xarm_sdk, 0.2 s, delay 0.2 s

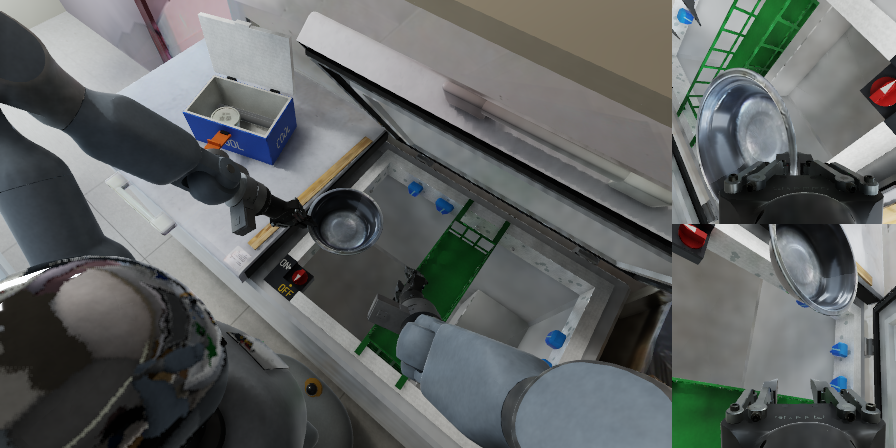R 438 -67 97, 55 40 -73, 75 14 64, 36. L 407 188 79, 46 -41 -79, -59 52 -62, 9. Camera 117 -136 883, 36 31 -88, 65 -76 0
right.set_servo_cartesian([438.3, -66.8, 97.1, 138.8, -12.7, 111.5])
right.set_gripper_position(293)
left.set_servo_cartesian([406.8, 188.3, 79.4, -141.7, -0.1, -131.3])
left.set_gripper_position(75)

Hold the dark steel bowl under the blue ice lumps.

right.set_servo_cartesian([427.1, -43.0, 111.8, 138.9, -5.0, 125.5])
left.set_servo_cartesian([434.0, 144.9, 74.6, -142.0, -0.1, -133.3])
left.set_gripper_position(0)
